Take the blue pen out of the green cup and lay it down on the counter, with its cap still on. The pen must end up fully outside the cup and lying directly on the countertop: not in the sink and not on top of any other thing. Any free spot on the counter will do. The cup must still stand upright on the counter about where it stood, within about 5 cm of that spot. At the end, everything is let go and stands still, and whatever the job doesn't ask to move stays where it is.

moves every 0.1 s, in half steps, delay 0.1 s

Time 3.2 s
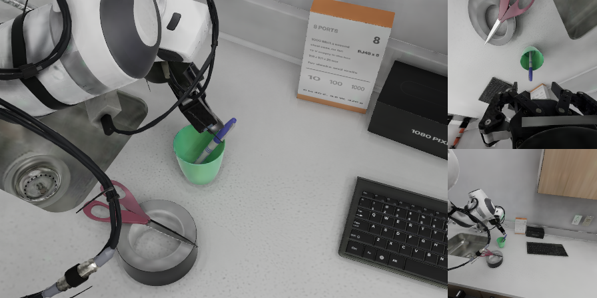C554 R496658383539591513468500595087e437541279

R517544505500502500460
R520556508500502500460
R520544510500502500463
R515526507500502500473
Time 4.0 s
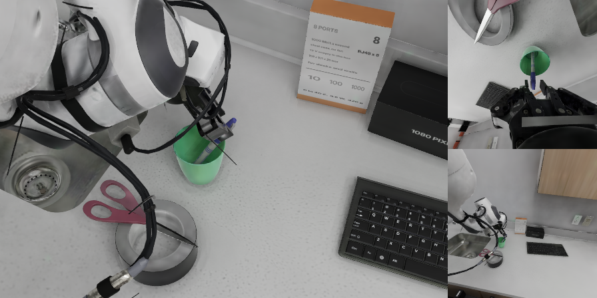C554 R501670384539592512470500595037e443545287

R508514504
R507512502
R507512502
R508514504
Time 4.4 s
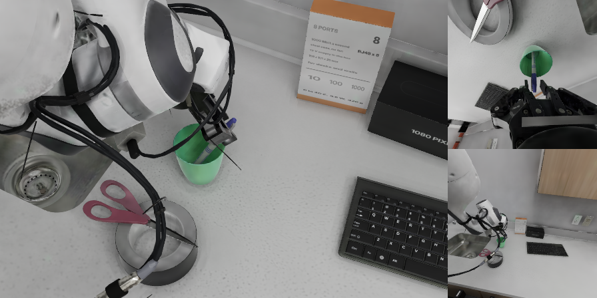C554 R502673385539592512470500595037e445546288

R506508504500500500489
R503502503500500500489
R501500502500500500466
R500502500500500500474
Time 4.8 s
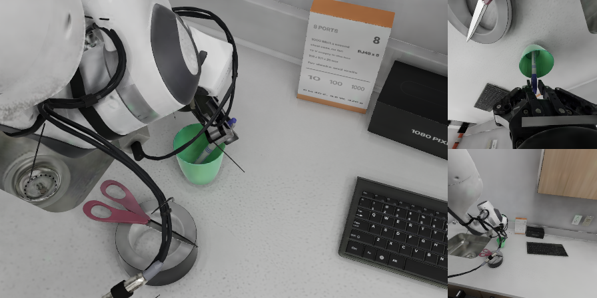C554 R503674385539592512470500595024e446547289

R500502500500500500476
R500502500500500500485
R500502500500500500485
R500502500500500500485
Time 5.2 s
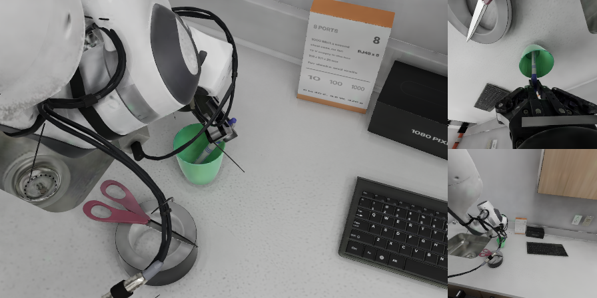C554 R503674385539591512470500595015e446546289

R505476502
R510450503
R511416502
R506402498
R499406498
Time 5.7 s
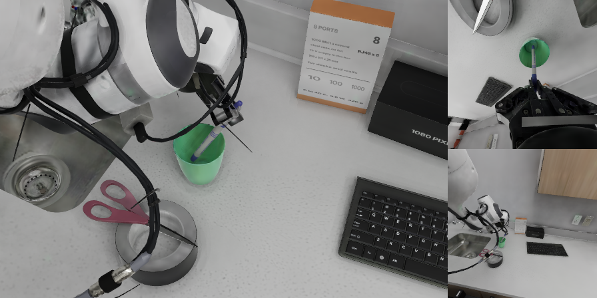C554 R505660386539591512470500595015e442544284

R499412498
R499452498
R499484498
R499508498
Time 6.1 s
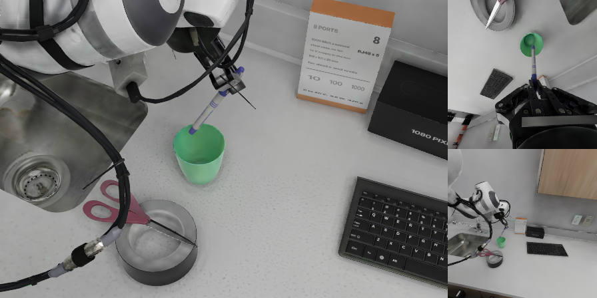C554 R505649386539591512470501595015e437541279

hold
R500496500
hold
hold
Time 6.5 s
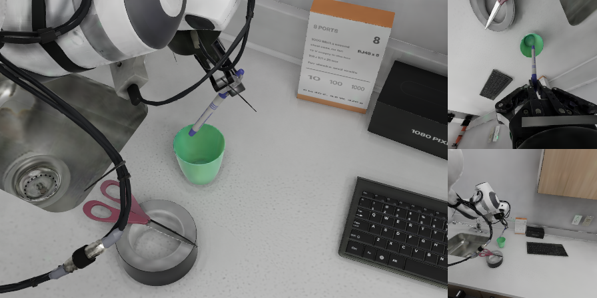C554 R505649386539591512470500595015e438541279

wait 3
R506500481494492506490
R513500464488482513490
R520504448483476517490
R520510448483476517490
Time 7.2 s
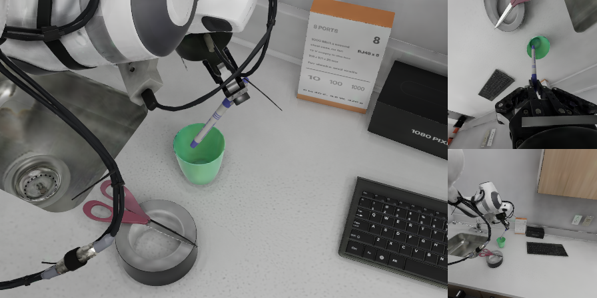C554 R507649379531595508459506591015e438541278

R516522450481476519490
R520524453483474519490
R518528455481474519490
R517532458481474519490
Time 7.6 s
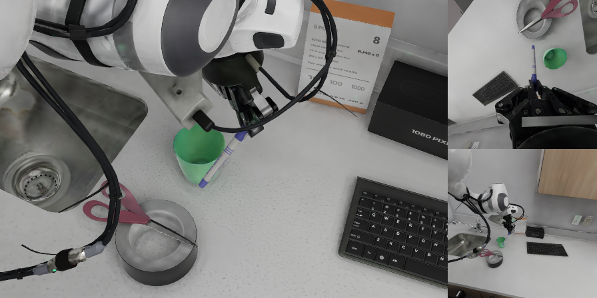C554 R511654368518598499442511581015e440541278

R517536462481476519490
R520540466483476519490
R516546467481474517490
R515546469481474517490
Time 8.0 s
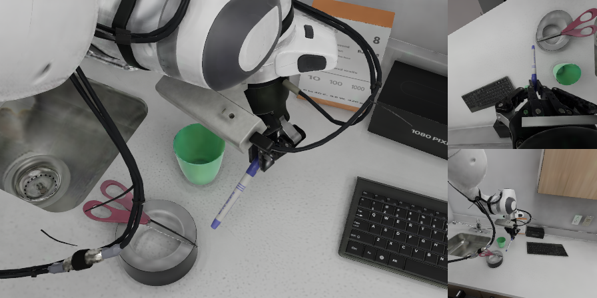C554 R514663360506599488426513566015e446544282

R514548474481476517490
R516548473483476517490
R514552478481474517490
R512552481481474517490
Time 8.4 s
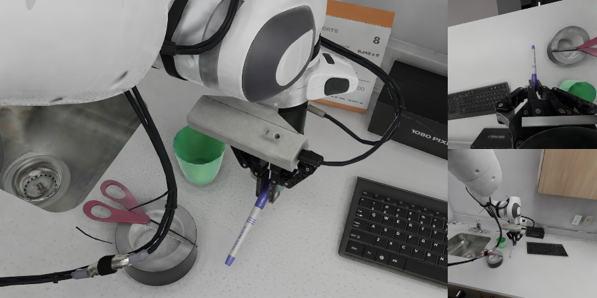C554 R516673354496597474414510549015e455550288

R510554486481476517490
R510556486482476515490
R508532493488486508490
R506526498490488508490
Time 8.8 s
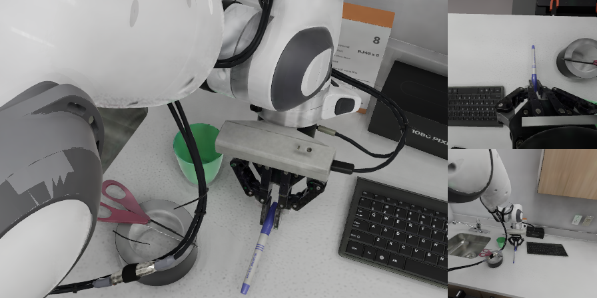C554 R517684351491592462406505534015e462557295

R503524497489484510490
R502538495487484511490
R506530500493492505490
R506514500496496501490
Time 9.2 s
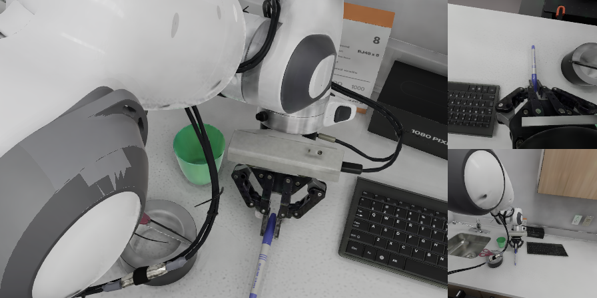C554 R517690350489589455403501525015e466562299

R504508499
R501518497496496501490
R503520501
R503518503
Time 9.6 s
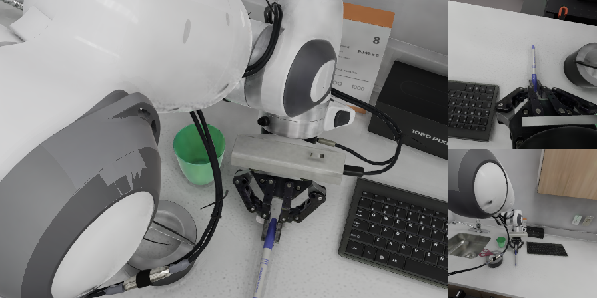C554 R517691350489588454403500524015e467563300

R503514501498498501490
R504516499
R504512501
R504504501
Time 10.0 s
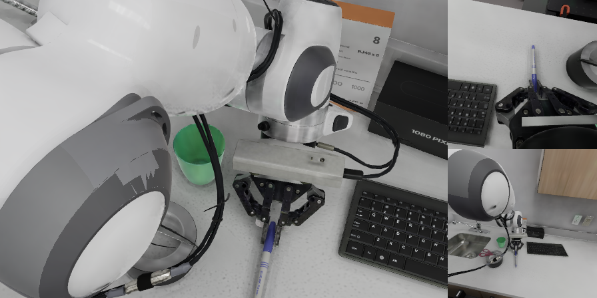C554 R518694350488587453403499523015e468565302

hold
hold
R501502497499498498540
R500502500500498500540
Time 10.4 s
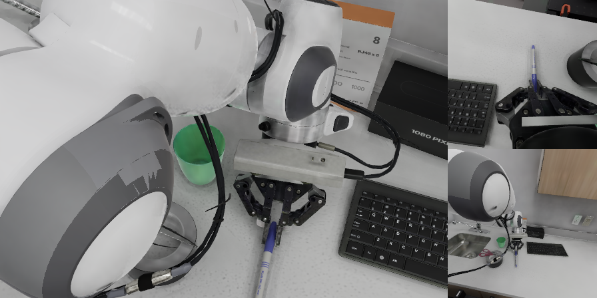C554 R518694350489587453403500522015e469566302

R500500500500500500540
R502498499500500500540
R500484500500500500540
R498470501500500500540
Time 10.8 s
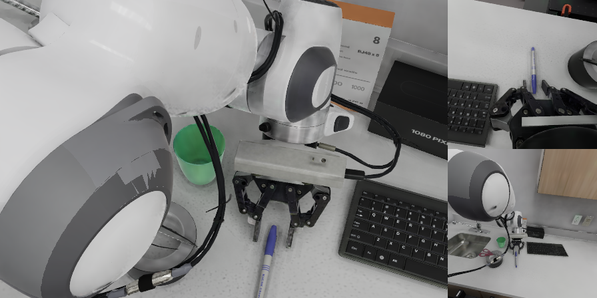C554 R518694350489587453402500522054e468564301

R498440501500500500532
R497422499501500502523
R496418499501500502513
R497424499
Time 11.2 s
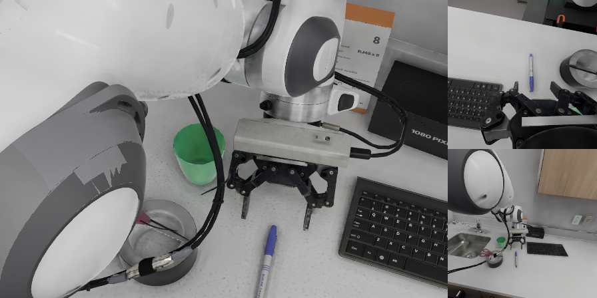C554 R518679350489588453402500522087e465560298

R497462499
R500492500
R500510500
R503506501
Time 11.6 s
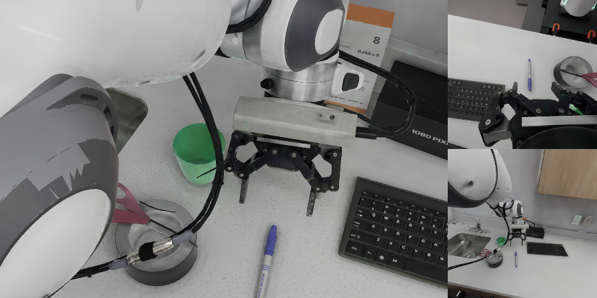C554 R518675350489587453402500522087e463558296

hold
hold
hold
hold
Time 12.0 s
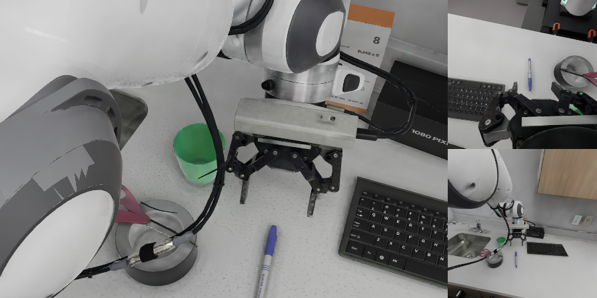C554 R518674350489588453402500522087e463558296

hold
hold
hold
hold
